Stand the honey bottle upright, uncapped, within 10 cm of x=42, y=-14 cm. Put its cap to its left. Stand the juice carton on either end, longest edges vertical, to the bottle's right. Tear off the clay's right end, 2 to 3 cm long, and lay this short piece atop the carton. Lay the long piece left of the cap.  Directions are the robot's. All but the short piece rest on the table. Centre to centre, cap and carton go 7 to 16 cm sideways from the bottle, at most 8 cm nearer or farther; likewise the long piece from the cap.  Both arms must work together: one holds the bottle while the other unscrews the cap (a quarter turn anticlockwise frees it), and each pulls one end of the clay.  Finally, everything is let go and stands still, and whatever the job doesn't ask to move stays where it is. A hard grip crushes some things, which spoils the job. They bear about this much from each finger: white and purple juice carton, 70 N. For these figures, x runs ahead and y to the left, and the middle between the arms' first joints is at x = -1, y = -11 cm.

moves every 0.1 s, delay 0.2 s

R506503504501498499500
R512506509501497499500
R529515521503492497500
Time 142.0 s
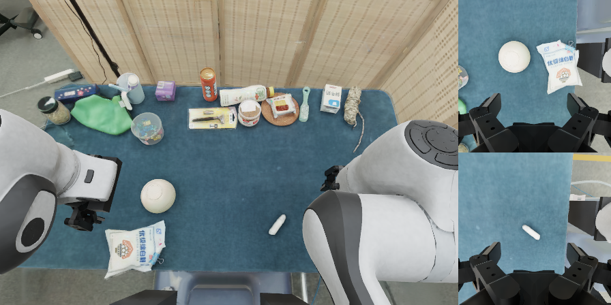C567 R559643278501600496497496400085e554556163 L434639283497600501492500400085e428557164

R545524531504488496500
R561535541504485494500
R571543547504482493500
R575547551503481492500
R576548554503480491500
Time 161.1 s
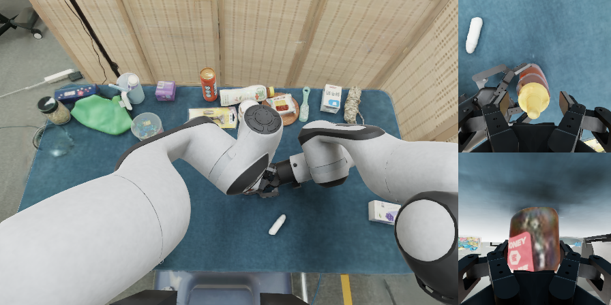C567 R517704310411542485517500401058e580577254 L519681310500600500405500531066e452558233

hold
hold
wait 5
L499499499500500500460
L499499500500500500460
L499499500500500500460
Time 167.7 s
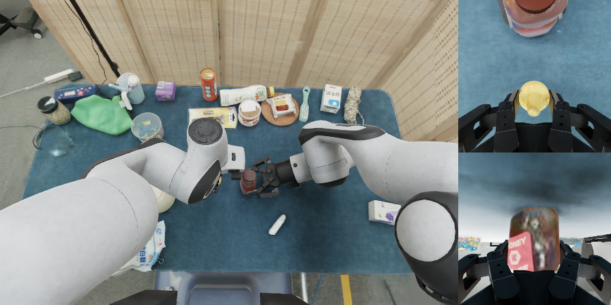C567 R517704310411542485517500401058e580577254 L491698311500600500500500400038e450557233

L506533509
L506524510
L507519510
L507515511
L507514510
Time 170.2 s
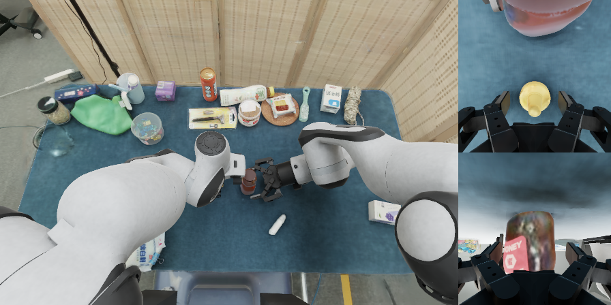C567 R518705309411543484517499401084e580577254 L493713313500600500500500400064e456565244

R525474509 L499461498
R538467508495503500500 L498442496499497501479
R548463507490506499500 L496427495499494501479
R558466502480512496500 L495414494499489501482
R563470497471518493500 L493407492500485502492
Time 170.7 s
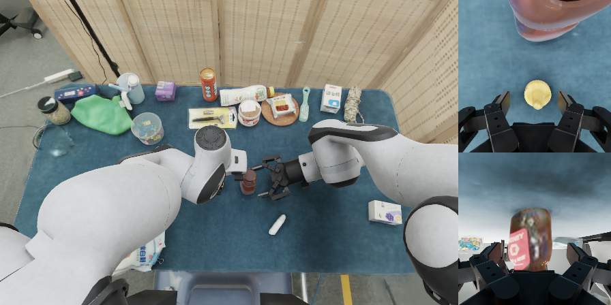C567 R526701310411544485515498401085e581574251 L494705314501600500500500400058e454562240

R567475491462524491500 L499413485500481503500
R568479487457527490500 L506423479500480503500
R568481484454530491500 L522447466499479503500
R568481482453532491500 L535467456499478503500
R568482482452533492500 L548489446499478504500
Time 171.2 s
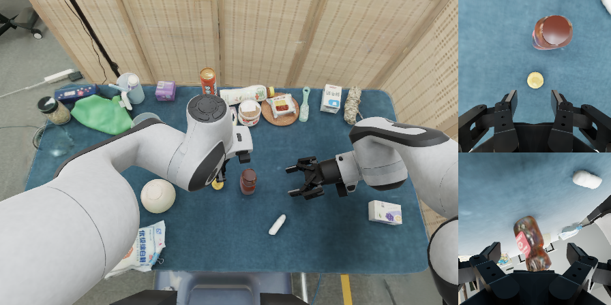C567 R555694307414550491483455412085e583568242 L498672312503600500521499402045e445553224

R568481482452534492500 L556502440499478504500
R568481484453535493500 L559509437499478504500
R568481487454535494500 L558511438500478504500
R569481488455536495500 L556515443501478504500
R570482489455537496500 L555517448501478504500
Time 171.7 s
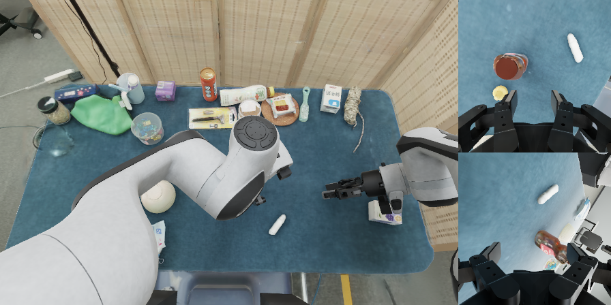C567 R580691299417556497450423461085e585565237 L519670294503600499543497410045e446551219

R570482489455538496500 L546529459502477503500
R571483490456538497500 L539540469502477503500
R571483490456539498500 L525554484502479503500
R572484491457539499500 L513564494501481503500
R573487491457540501500 L505561502502485503500
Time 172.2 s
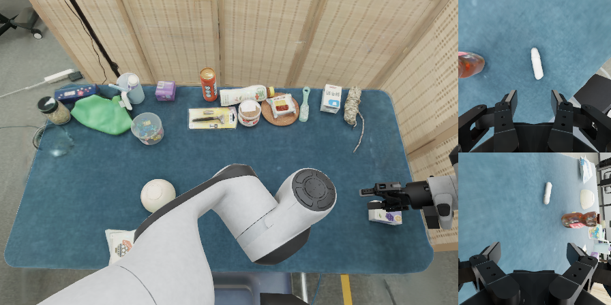C567 R607686291422563504442426533085e589565233 L538678274502600498565497424045e453554219

R574490491458541502500 L501555505502489502500
R570498493458541503500 L500541505502493502500
R565505494459541503500 L500529505502496502500
R550520498462539504500 L501517504503497502500
R536532503464537504500 L501509504503498502500
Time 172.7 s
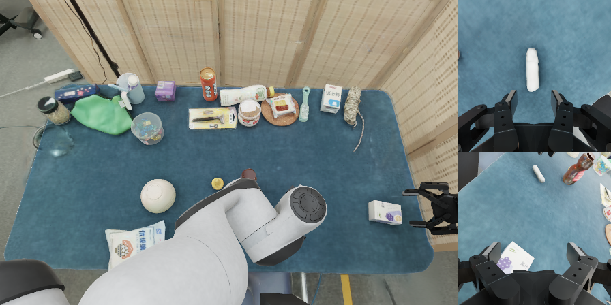C567 R634682284428568511476460588085e594567232 L540698273501600497575497434045e463560227

R520540508472530504500 L501504504503498502500
R510545513479524503500 L500502503503499502500
R505539515488515502500 L499501503503499502500
R503532515494509502500 L499501503503499502500
R504521515497505501500e502520522 L498501502503499502500
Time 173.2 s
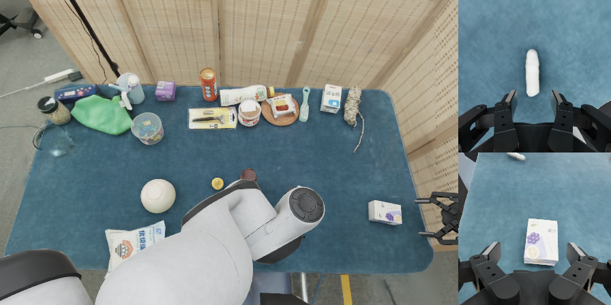C567 R644693280431571513515496599085e600574237 L541701273501600497576497435045e466562229

R505513514499503501500e500517520 L498501502503499502500
R506506514 L499501502503499501500
R505502515
R504500514
R503499513
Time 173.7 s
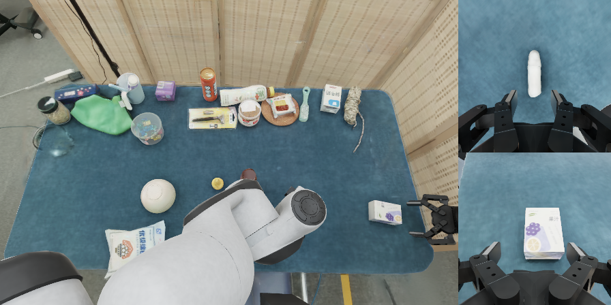C567 R644700280431571513520502598085e601578241 L541701274500600499576500435045e466562229

R503499512
R502499512
R502500510
R501501507
R501501503
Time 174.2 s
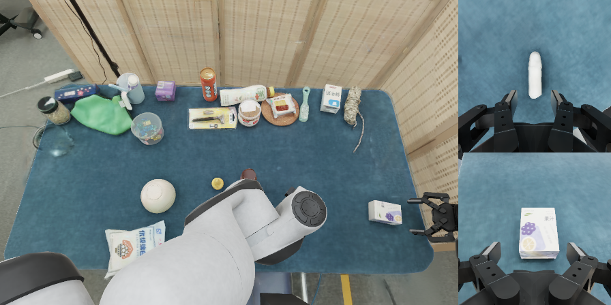C567 R645700282431571514521501598085e601579242 L541701274500600500576500435045e466562228

hold
hold
R500498499
R499498499
R499498500
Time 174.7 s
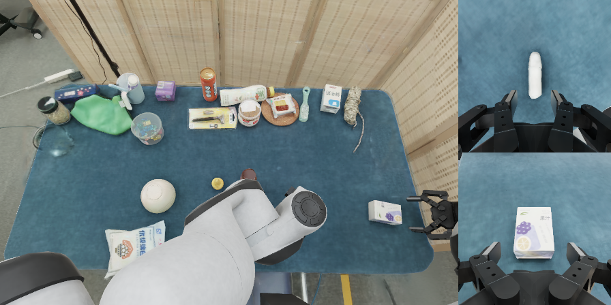C567 R645700284430570514520501598085e601581244 L541702274500600500576500435045e466562228

R499498500
R499498500
R499498500
R499498500
R499498500
R499498500
R499498500
R499498500
R498499500
hold
R498500499
R498500499
R498500499
R496502500 L500502500
R495504500 L500504500
R492508502 L501511500
R490513503 L501517501
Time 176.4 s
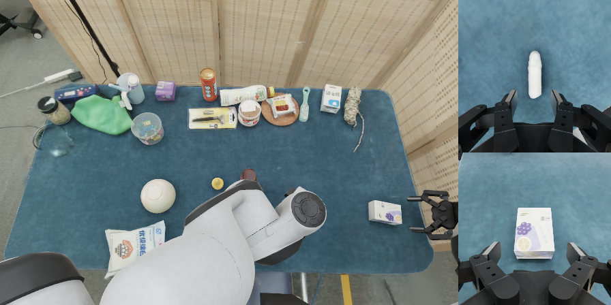C567 R645700284430570514520501598085e601581243 L541702274500600500576500435045e466562229

R487517504 L502524501
R485522505500499498500e491505513 L503530502
R485523505e489506515 L503530502
R486524505500499497500 L503528503
R490524503499499497500 L504522504
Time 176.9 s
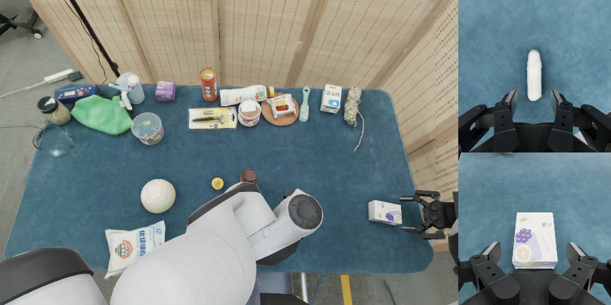C567 R639703285429568515520500598085e600581245 L540707273501600500576500435045e468564230

R493523501499500497500 L504516505
R497519499499500497500 L505511506
R500517499499500497500 L505508507
R503513499499500497500e495508511 L505506507
R505512499499500497500e496508511 L505506507
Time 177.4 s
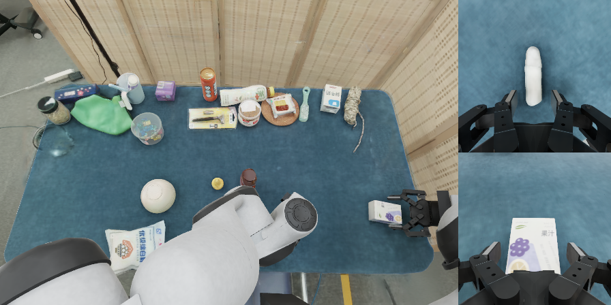C567 R634708286429569514520500598085e597581247 L540711272501600499576499435045e471566232

R506511499499499497500 L505506507
R505510499 L504506506
R505510499 L503505504
R505510499 L502504501
R505509500 L502501499
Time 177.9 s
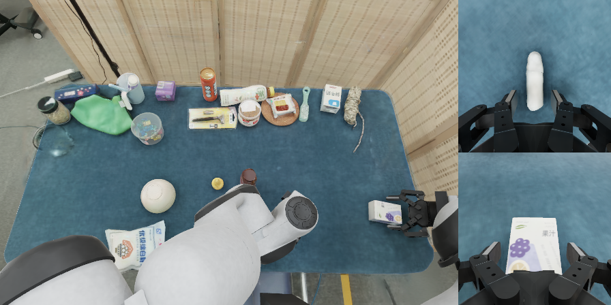C567 R633708286429569515520500598085e597581248 L541712274501600500576500435045e472567233

R505508500 L501499498
R504505502 L500498498
R504502502 L499498499
R503499502 L498498500
R502498502 L498498500
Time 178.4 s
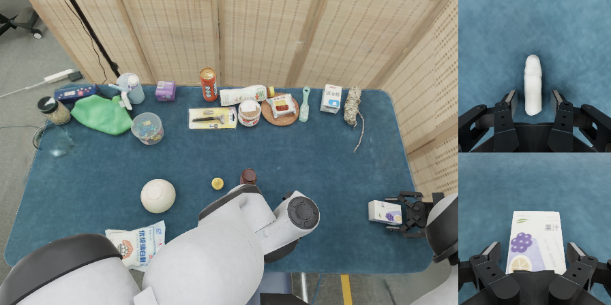C567 R634711286430570514519500598085e596583250 L542714274500600500576500435045e473568233

R501498501 L498498500
L498498499
L499498499
L499498499
L499498499
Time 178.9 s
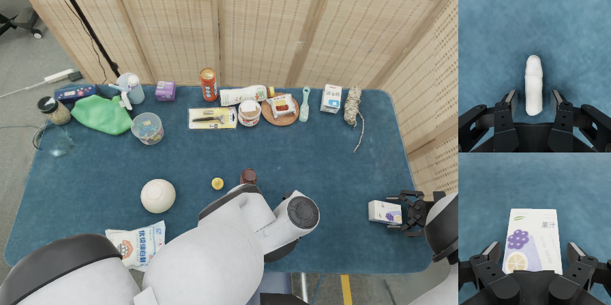C567 R635711286431571514519500598085e596583250 L542713274500600500576500435045e473568233

L499498499
L499498499
L499498499
L498499499
L498499498
L498500498
L498500498
L498500498
hold
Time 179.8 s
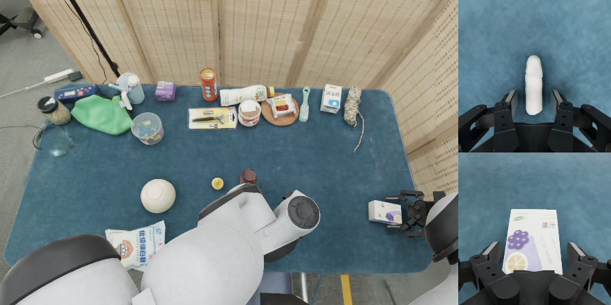C567 R635711286431571513519500598085e596583250 L542713274500600500576500435045e473568233

hold
hold
hold
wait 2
R499500500500500500460 L501500500500500500460
R500500500500500500460 L501500500500500500460
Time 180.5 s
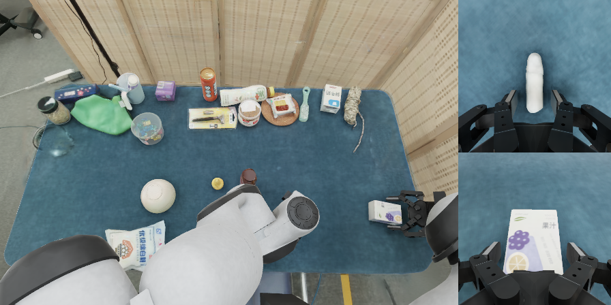C567 R635711286430571514519500598085e596583250 L541713274500600500576500435045e472567233

R499500500500500500460 L501500500500500500460
R499500500500500500460 L501500500500500500468
R499500500500500500460 L501500500500500500477
R499500500500500500460 L500502500499500500485
R499495500500500500460 L500499500499500500485
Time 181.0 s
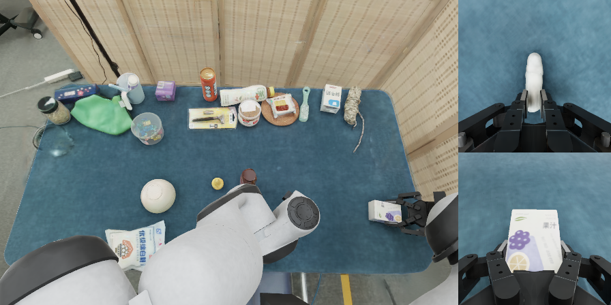C567 R635711286430571514519500598059e596583250 L541712274500600500576500435015e472567233

R499490500500500500460 L500495500499500500485
R498477500501499500490e489488497 L501483501
R496464501502498500490e484480493 L501472501
R488455503508490498490 L501456502500501500490
R480452506514484496490 L501444502500502499490
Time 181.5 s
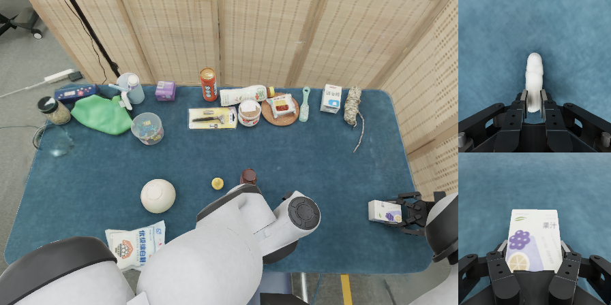C567 R635710286430570513519500598059e596582250 L541711274499600500576500435015e471566232

R465460507524472495490 L500429501499505499490
R454469507530464495490 L499420500499507499490
R446479506535459494490 L496416503499510499490
R444486507538456494490 L494416506499512499490
R444489507540455493490 L488431514499513499490
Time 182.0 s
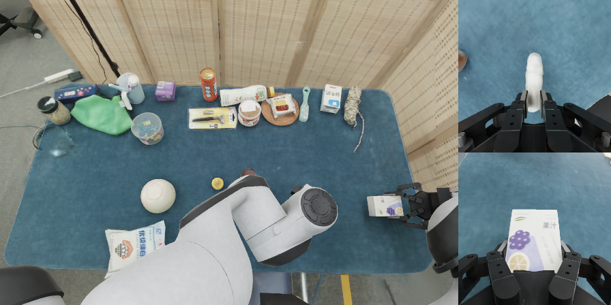C567 R625697291429570510488474596059e589574246 L542688274498600501572502431015e461558224

R444488507540455494490 L483447522499513498490
R446487507541455494490 L476471531498513499490
R447486507541454495490 L471488538498514499490
R447487507541454495490 L469498543498514499490
R448487507541454496490 L468502545498514499490
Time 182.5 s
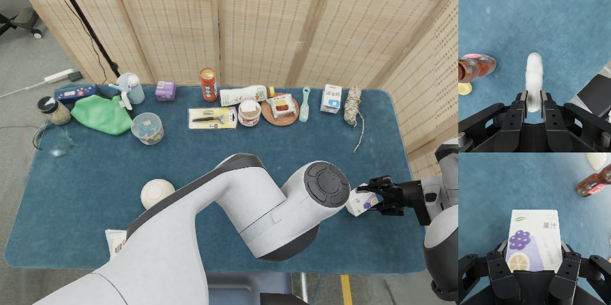C567 R605696296428569504443438553059e582568243 L535668281499600502560502420015e450552217

R448488507541454497490 L468503545498514499490
R448488506541454497490 L469503545498514499490
R449489506542454498490 L470503545498514499490
R450489506542454499490 L472503546498514499490
R450489507542454500490 L473503547498514499490
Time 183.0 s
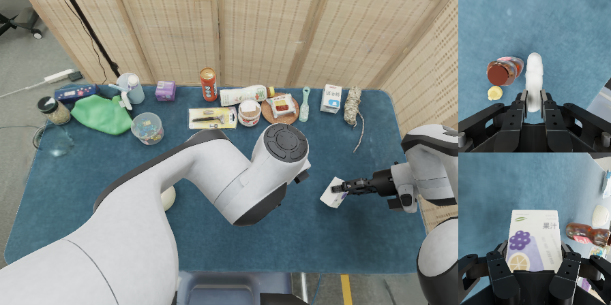C567 R587694301428570499431429488059e576563240 L522668295499600501547502412015e447552220

R450490508541455501490 L474503549498514499490
R450490509541455501490 L473503550498514499490
R450490510542455502490 L473503550498514499490
R450491510542456503490 L475503548498513498490
R450491511541457505490 L478503545498512498490
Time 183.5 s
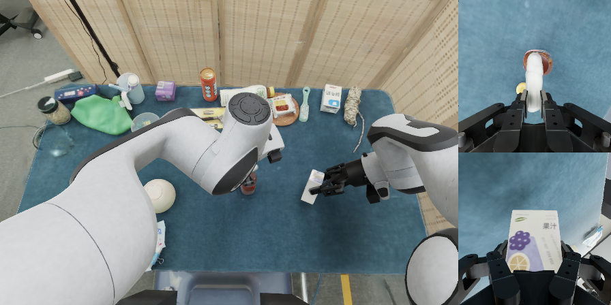C567 R566691306429570491465454419059e570561238 L508668312498600501529502404015e446553224

R457499509536462505490 L485503536498509499490
R463507508532468504490 L491503529498507499490
R476518506524478503490 L499503519499505499490
R486527504517485502490 L503503514499503499490
R495530502510492501490 L505502510
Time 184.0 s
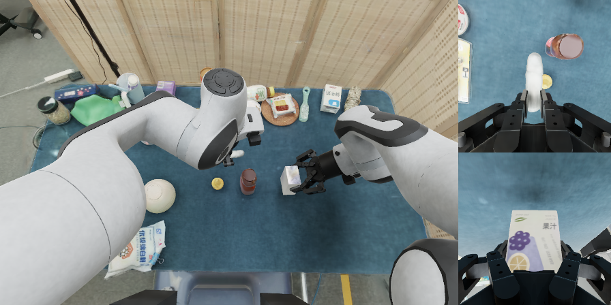C567 R550691309430570487507488401059e567560239 L500668322499600501519501402015e446554229

R499530502506496500490 L504502509
R500524503504498500490 L504501509
R500518505504499500490 L504501509
R499513507504499500490 L504502508
R499509508504499500490 L502502506
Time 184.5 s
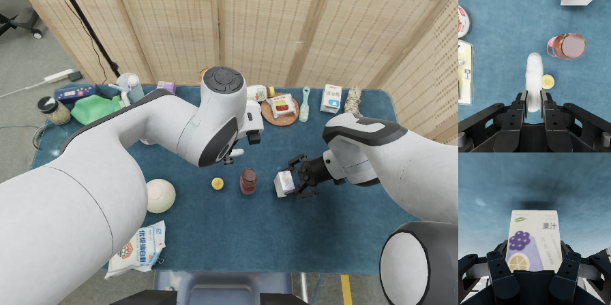C567 R548700308430570486516497401059e567564244 L500668324499600501517501402015e447555230

R499507509503500500490 L500502504
R500505509503500500490 L499501502
R500504509503500500490
R500503508503499500490 L499498499
R500503508504499500490 L500498498
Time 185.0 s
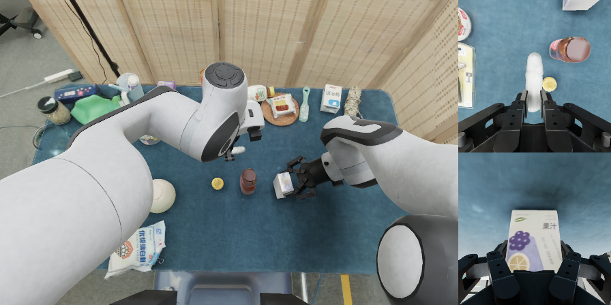C567 R548702308430570486516497401059e568565245 L501669326499600500517500401015e448556232

R500502508504499500490 L500498498
R500502507 L500499498
R499502504 L500499498
R499501502 L500499498
L500499498
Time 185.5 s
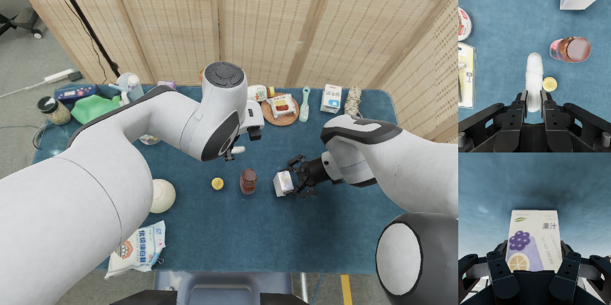C567 R548703310430571488517500401059e568565246 L501669326499600500517500401015e448556232

L500499498
L500499498
L500499498
L500499498
L500499498
L499499498
L499500498
L499501498
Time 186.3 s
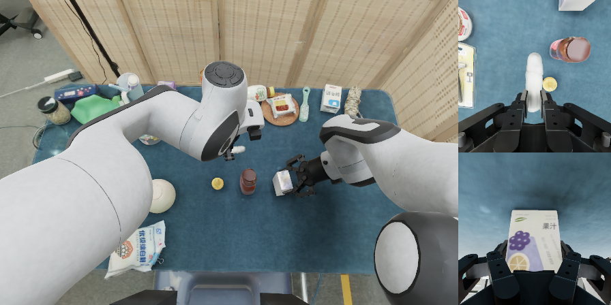C567 R548703310430571488517500401059e568565246 L501669326500600500517500401015e448556232

L499501498
L500501498
hold
hold
hold
hold
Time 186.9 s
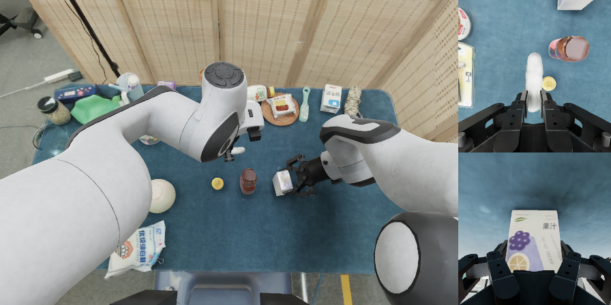C567 R548703310430571488517500401059e568565246 L501669325499600499517500401015e447556231

hold
R500499500499501500526
R500499500499501500526
R500499500499500500526
R500500499499500500520
R503496500499500500510
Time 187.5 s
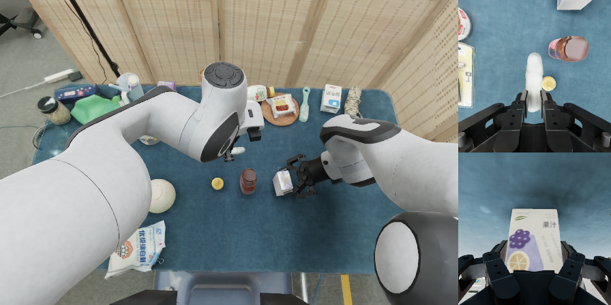C567 R548703310430571488517500401070e568565246 L501669325499600499517500401015e447556231

R506492500
R513481501
R520471501
R520459504499499501500
R517451507498499503500
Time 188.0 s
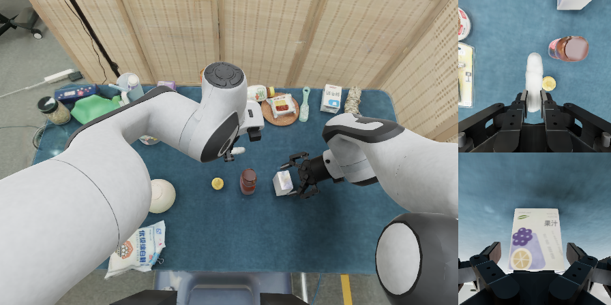C567 R549701311430571489516501401084e568565245 L501669325499600499517500401015e447556231

R498446513497499507460
R480444519496498511460
R460445525495498515464
R445445531495498518473
R438451532495499519483
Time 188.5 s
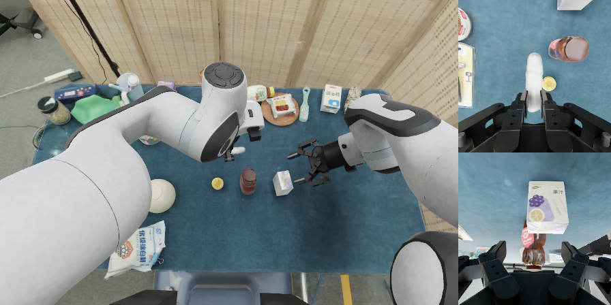C567 R550682317424564489516502401067e568561240 L501669325500600500517500401015e447556231

R437457530495499518493
R444475522495499514500
R450490515495499511500
R459505507496499507500
R465514502497499504500
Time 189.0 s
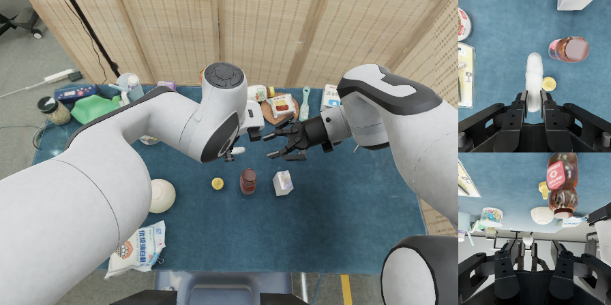C567 R528663327413547487516502401045e565561241 L501669325500600500517500401015e447556231

R472517500497499502500
R476518499
R480516499
R483515498
R487513498
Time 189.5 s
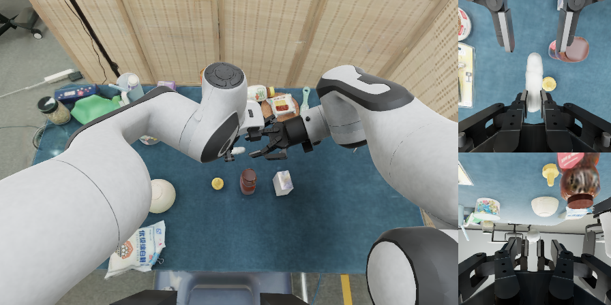C567 R516666327411542484518500402045e563563244 L501669325500600500517500401015e447556231

R490512498
R493510498
R496509499
R497509499
R497509499
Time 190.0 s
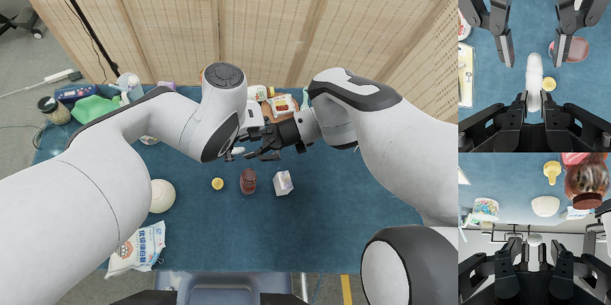C567 R513667327411542484518500402045e562564245 L501669325500600500517500401015e447556231

R497509499
R497508499
R498505499
R500502500
hold
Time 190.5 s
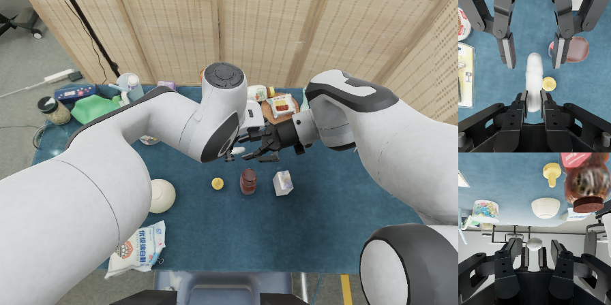C567 R512669327411542484517499401045e562564245 L501669325500600500517500401015e447556231

hold
R501498500
R501498500
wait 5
R498498499
R496496498
R497497498
R498497498
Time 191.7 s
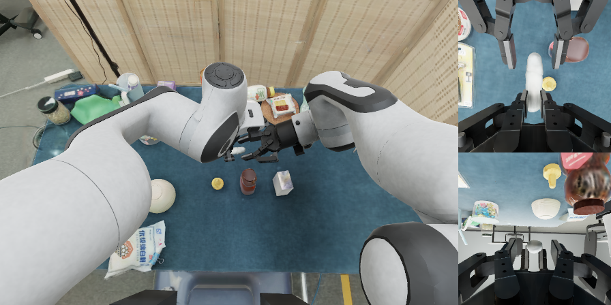C567 R512669327411542484517499401045e563564246 L501669325500600500517500401015e447556231

R499498498500500500460
R500498498500501499460
R500499498500501499460
R500499498500500499467
R500500498500500499477
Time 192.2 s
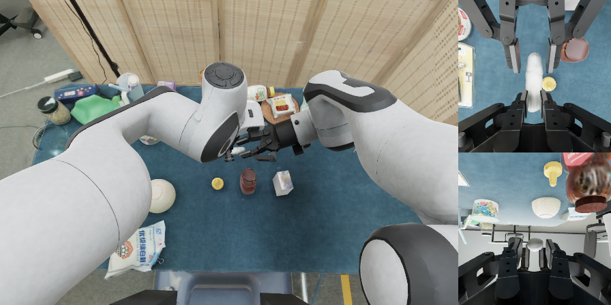C567 R511669327411542484517500401023e562564245 L501669325500600500517500402015e447556231

R500500499500500500483
R501500499500500500483 L499500499
R501500499500500500483 L498500499
R504500500 L495500498
R507500500 L493500498
R510500501 L489500497
R514500502 L486500497
R515499502 L483500496
R516499502 L482499496
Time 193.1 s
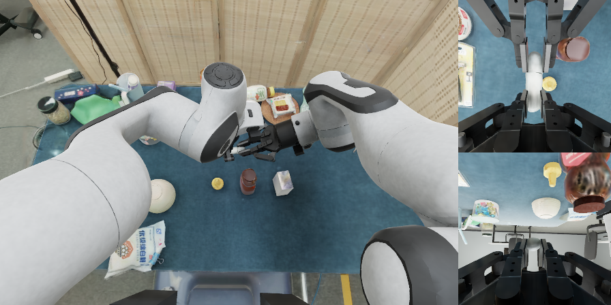C567 R512669327411542485516500401017e562564245 L500669325500600500518500402015e447556231

R513499501 L485497497
R510499500 L488495497
R507499499 L491494498
R505499498499497500490 L493494498
R504499498499497500490 L493494499
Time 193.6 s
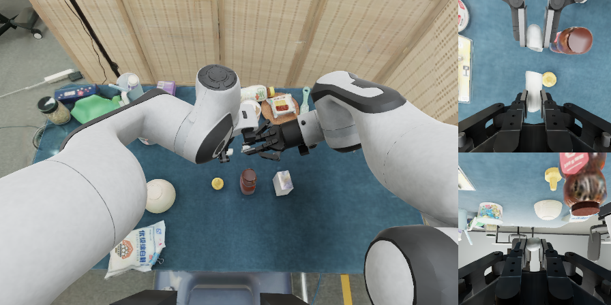C567 R515669328410543487514500401017e563564245 L497670324499600499519499402015e447555231

R504499498499497500490 L494495499
R504499499 L494495500
R503500501 L494496499
R502501502 L495497499
R500501502 L498498499
